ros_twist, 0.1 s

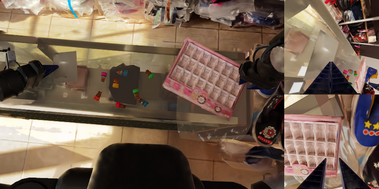R 360 -379 78, 2 4 -100, -41 -91 -4, 30. L 418 310 47, 58 -50 -65, 38 -54 75, 3. Camera 155 -24 875, 20 1 -98, 3 -100 0

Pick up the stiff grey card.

right_twist: {linear: {x: -0.004, y: -0.003, z: -0.005}, angular: {x: 0.00, y: 0.09, z: -0.06}}
right_gripper: {position: 0.029}
left_twist: {linear: {x: 0.012, y: -0.010, z: -0.010}, angular: {x: -0.08, y: 0.11, z: 0.06}}
left_gripper: {position: 0.003}
